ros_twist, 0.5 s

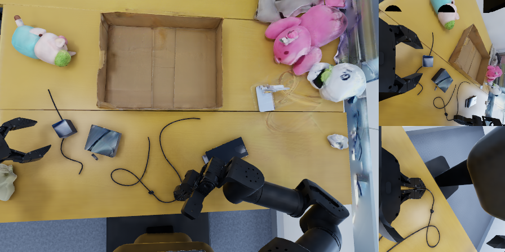R 105 -69 19, -44 29 -85, 55 84 0, 3. L 337 387 86, 30 -52 -80, -86 -50 0, 85. Camera 295 8 912, 8 -13 -99, -1 -99 13

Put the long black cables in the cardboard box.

right_twist: {linear: {x: 0.036, y: 0.000, z: 0.218}, angular: {x: 0.17, y: 0.18, z: -0.24}}
right_gripper: {position: 0.000}
left_twist: {linear: {x: 0.000, y: 0.000, z: 0.000}, angular: {x: 0.00, y: 0.00, z: 0.00}}
left_gripper: {position: 0.085}
